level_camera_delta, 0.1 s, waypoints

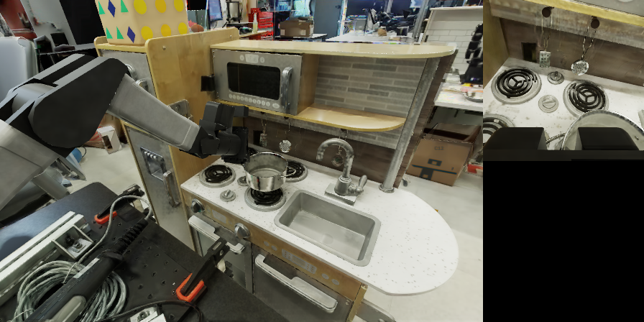R -1 387 601, 46 48 75, 88 -14 -45, 4. Camera 580, -2 54 84, 100 4 0

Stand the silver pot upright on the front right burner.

R500531496497501502496
